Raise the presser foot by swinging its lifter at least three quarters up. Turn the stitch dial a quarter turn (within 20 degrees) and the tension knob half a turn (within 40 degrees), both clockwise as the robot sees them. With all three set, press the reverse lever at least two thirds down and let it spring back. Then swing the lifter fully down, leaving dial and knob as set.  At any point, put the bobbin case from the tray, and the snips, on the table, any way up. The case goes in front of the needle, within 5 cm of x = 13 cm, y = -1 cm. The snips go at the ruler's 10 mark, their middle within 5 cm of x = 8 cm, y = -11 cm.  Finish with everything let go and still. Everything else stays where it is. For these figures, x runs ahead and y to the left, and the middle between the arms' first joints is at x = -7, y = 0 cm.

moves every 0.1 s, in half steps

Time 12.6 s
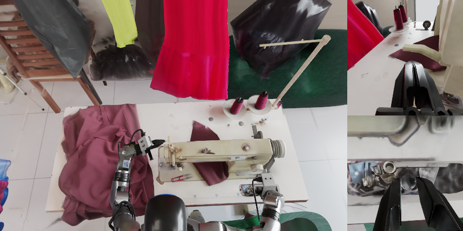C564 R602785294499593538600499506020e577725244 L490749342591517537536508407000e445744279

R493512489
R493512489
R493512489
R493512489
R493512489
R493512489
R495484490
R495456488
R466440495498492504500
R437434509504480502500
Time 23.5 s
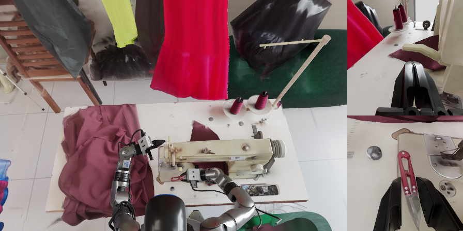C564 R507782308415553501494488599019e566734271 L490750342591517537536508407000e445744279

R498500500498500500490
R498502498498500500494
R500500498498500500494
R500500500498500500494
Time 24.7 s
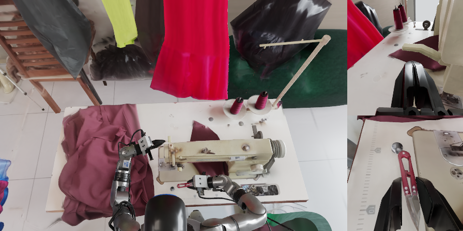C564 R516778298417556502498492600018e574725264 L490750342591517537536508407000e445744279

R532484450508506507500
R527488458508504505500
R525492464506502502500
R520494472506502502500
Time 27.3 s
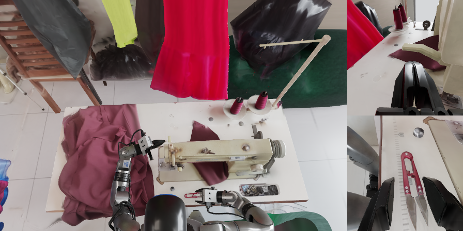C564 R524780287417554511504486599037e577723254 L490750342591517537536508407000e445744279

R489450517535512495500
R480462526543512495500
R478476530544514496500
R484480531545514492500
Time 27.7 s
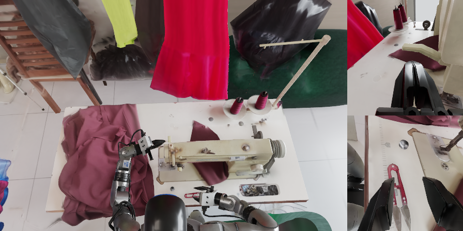C564 R521774291420552530511463592037e578717252 L490750342591517537536508407000e445744279

R484480529545514492500
R484480529545514492500
R484478527545512490500
R484478525547512488500
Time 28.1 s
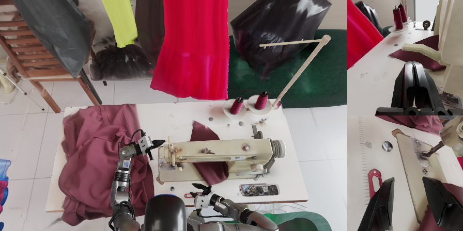C564 R519771296426546550516440579037e578719250 L490750342591517537536508407000e445744279

R486476523547510486500e496524478
R486476521545510486500e494528475
R488472523547508484500
R486470523548506482500
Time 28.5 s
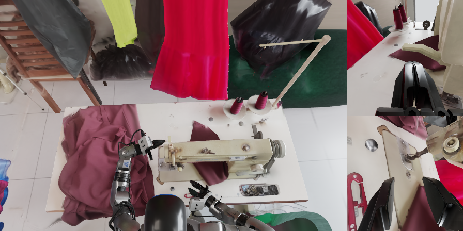C564 R517767299433537565513420559037e577723246 L490750342591517537536508407000e445744279

R487470517546506482500
R487472513544506481500
R489472511544506481500
R489472511544506481500
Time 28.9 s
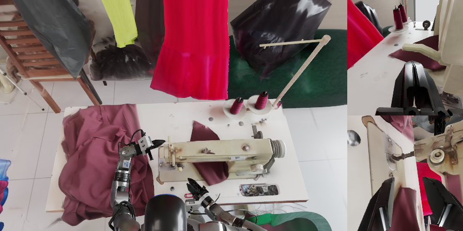C564 R515763302439526575505407537037e575729244 L490750342591517537536508407000e445744279

R487470509544506479500
R487468509544504479500
R487470509544504479500
R487470509544504479500e479532486
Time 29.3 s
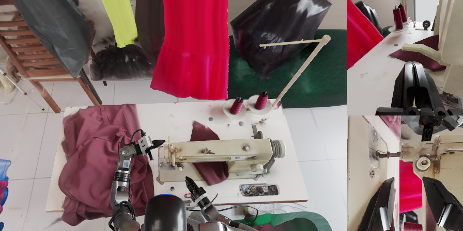C564 R513758304444513582494401512037e572734243 L490750342591517537536508407000e445744279

R487472507544506479500
R489470507544506477500
R494478504529504484500
R496488500515500493500
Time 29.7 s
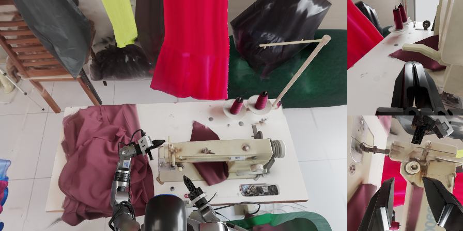C564 R511754305447503585483402493037e569739241 L490750342591517537536508407000e445744279

R496492498
R496492498
R496492498
R496492498
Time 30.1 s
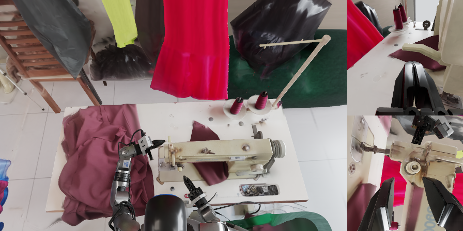C564 R511754305447502585482402492037e569739241 L490750342591517537536508407000e445744279

R496492498
R498494500
R498496500
hold
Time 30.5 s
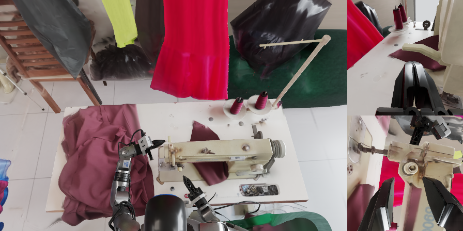C564 R511754305447501585483402491037e569739241 L490750342591517537536508407000e445744279

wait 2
R493498513500504500500
R486496525500508500500
R486498527498508498500
R490504521496508496500
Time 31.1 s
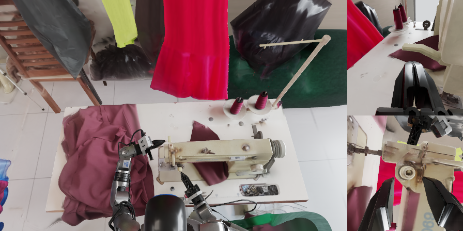C564 R508752308450500586484402491037e566743243 L490750342591517537536508407000e445744279

R493506517498508498500
R493506515498506498500
R495506514498504498500
R495504514498504496500
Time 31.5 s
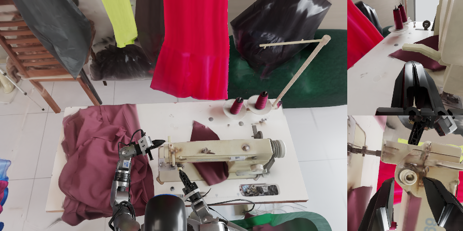C564 R507752311452500588484402491037e564745244 L490750342591517537536508407000e445744279

R495504514498506498500
R495504512
R497504510
R500504506500500498494
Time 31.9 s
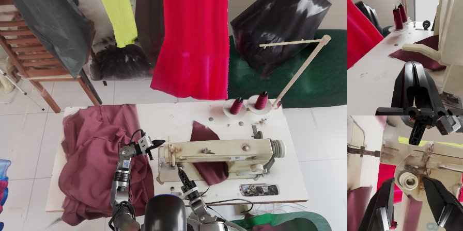C564 R506752313454501589483402492036e562747246 L490750342591517537536508407000e445744279

R500504504500500498494
R502504502498500498488
R500502502498500498488
R500502502498500500488
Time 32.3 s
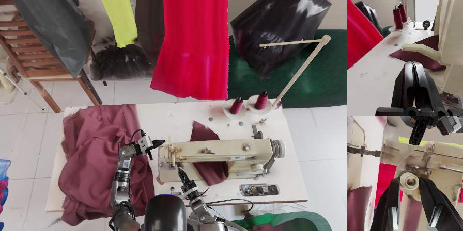C564 R506752313454501589483402492022e562747246 L490750342591517537536508407000e445744279

R500502502500500500488
R500504502500500500488
R502504502500500500494
R502504502498500500494
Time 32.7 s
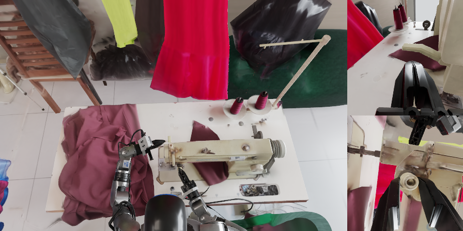C564 R506752313454500589483402492022e562747246 L490750342591517537536508407000e445744279

R500504502482500531494
R502504502465500561504
R502504502453500585500
R502504502451500590500
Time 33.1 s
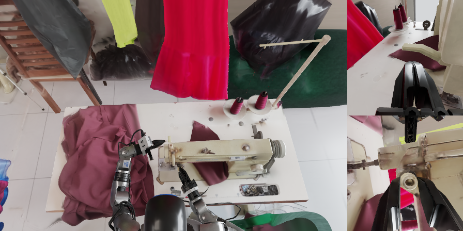C564 R506752313454500589518402510022e561747244 L490750342591517537536508407000e445744279

R502504502451500592500
R502504502449500592500
R500502500448500594500
R500502500448500594500
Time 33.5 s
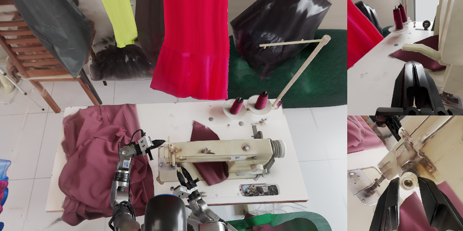C564 R507753314455501589566433534024e560748240 L490750342591517537536508407000e445744279

R500502502451500592500
R500502502453498593504
R500502502453498593500
R500502502450498594500
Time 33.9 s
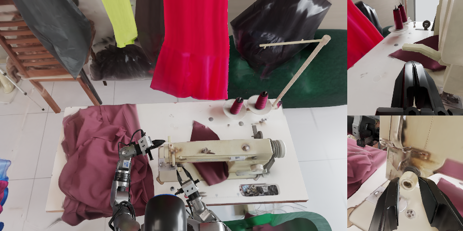C564 R507754313455501589589489545024e556749236 L490750342591517537536508407000e445744279

R500502502450498594500e466512475
R500500502452500595500e464510475
R500500502453500593500
R498500502453500593500
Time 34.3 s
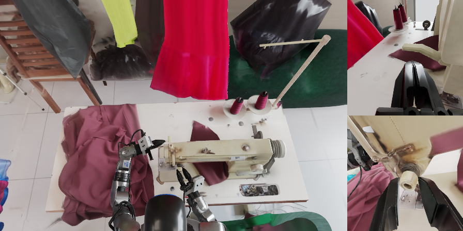C564 R506756313454501589577550539024e551751232 L490750342591517537536508407000e445744279

R500500500452500595500
R500498500452500595500
R500498500452500595500
R500498500452500595500
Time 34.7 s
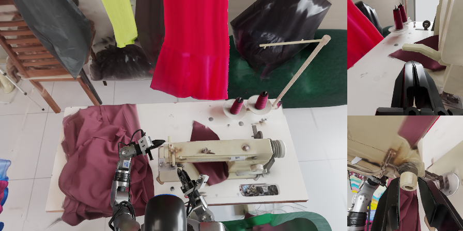C564 R505756313454501589537591518022e547752230 L490750342591517537536508407000e445744279

R500498498469500564500e477502488
R500498498485500533504e483502491
R500498498495500510500
hold
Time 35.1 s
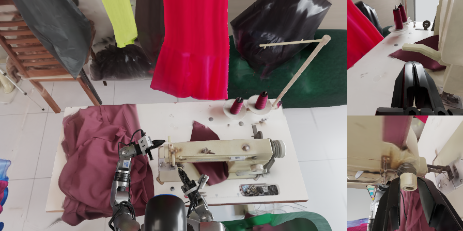C564 R505756313454501589519598509021e545752229 L490750342591517537536508407000e445744279

hold
hold
hold
hold
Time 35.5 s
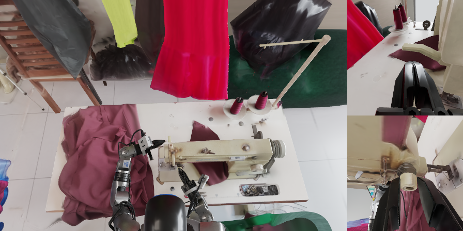C564 R505756313454502589519598508021e545752229 L490750342591517537536508407000e445744279

hold
R498496500502500502514
R498496500502500502514
R498498500500498502509
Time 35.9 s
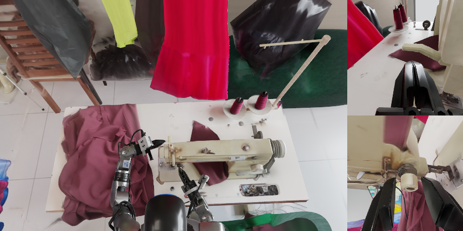C564 R505755313455501589518598508033e545752229 L490750342591517537536508407000e445744279

hold
hold
hold
hold
R507502483503502484500
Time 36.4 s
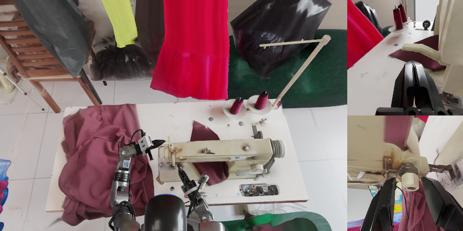C564 R505755313454501589517598508034e545752229 L490750342591517537536508407000e445744279

R517502467509504469500
R529500462513504457506
R534494471516504455506
R545492484516504455505
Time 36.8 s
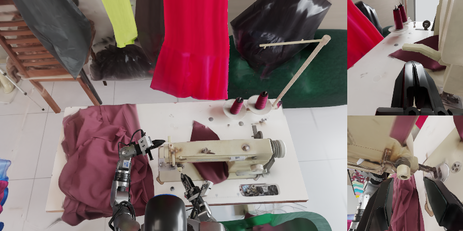C564 R511756306457507590540591512039e549747222 L490750342591517537536508407000e445744279

R557494492516506455500
R562496497516506455500
R566498499514506455500
R566496501514506455505
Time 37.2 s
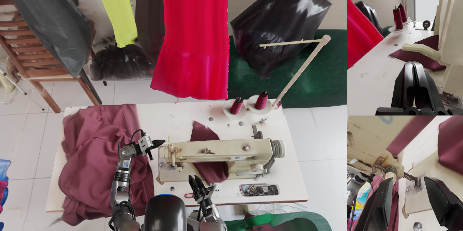C564 R521756306461511591563576517042e554742220 L490750342591517537536508407000e445744279

R568496501516506455505
R568496499516506455506
R570498500514506455500
R570500500514508453500
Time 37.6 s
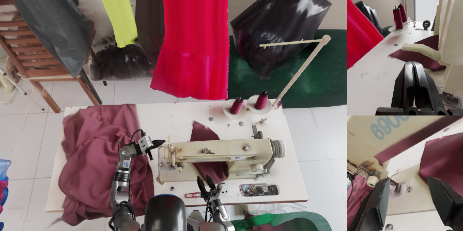C564 R532756305467513593580556520048e558738218 L490750342591517537536508407000e445744279

R570500500514508453500
R572500500514506451505
R572500500514506451505
R572500500514506451505
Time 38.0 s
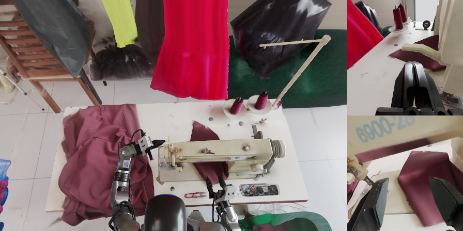C564 R544756305473514595592532521053e560734217 L490750342591517537536508407000e445744279

R572500498514506451500
R572500498512506451500
R574500498512506451500
R575500496512506451505e496502498
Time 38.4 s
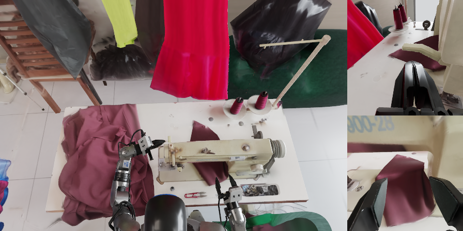C564 R554756305479513597598509520054e561733216 L490750342591517537536508407000e445744279

R575500496512506451505e494506500
R575498496512508451505
R575498496512506451500
R577498494512506451500
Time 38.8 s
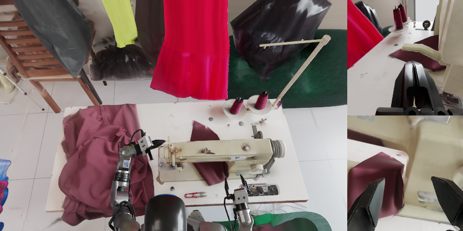C564 R566755305485510598596478517061e560735217 L490750342591517537536508407000e445744279

R577500494512508451500
R577500492510508451506
R575500492510508451506
R573498492510508453505
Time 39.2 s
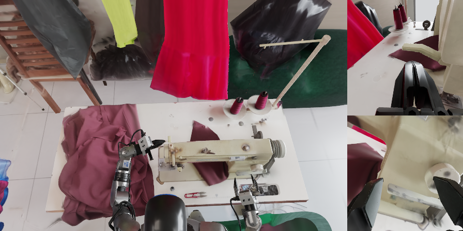C564 R576755305490507599589456512066e561737220 L490750342591517537536508407000e445744279

R565496491507506458500
R555498490505506466500
R539496491504504478500
R533496493504504480500
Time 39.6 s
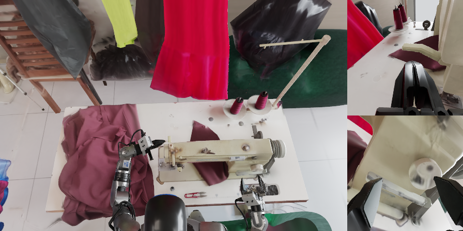C564 R584755304493503600580440507067e562739224 L490750342591517537536508407000e445744279

R533496493501504482500
R533496493501504482500
R533494493503504482500
R531494494503504484500
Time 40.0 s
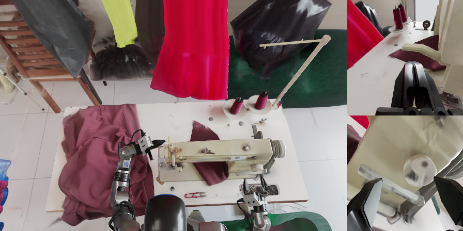C564 R587755304494502600575434506067e563740226 L490750342591517537536508407000e445744279

R531494494503506484500
R531494492503506484500
R527494494501504488500
R521494494501504492500
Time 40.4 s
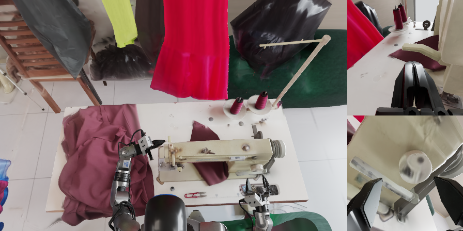C564 R590755304495501600570429505067e563741228 L490750342591517537536508407000e445744279

R517492493500504494500
R514492495
R514494495
R514494495
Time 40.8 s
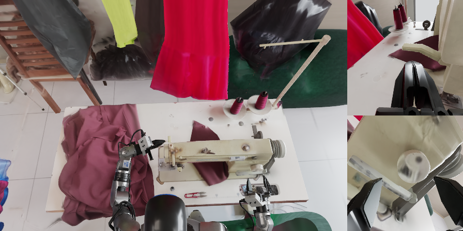C564 R590755304495501600569428504067e563741228 L490750342591517537536508407000e445744279

R510496495
R506496498
R504498498
hold
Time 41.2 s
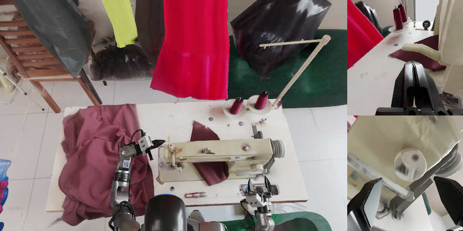C564 R591755303496501600569427503067e564741228 L490750342591517537536508407000e445744279

hold
hold
hold
R501496518
R500494530
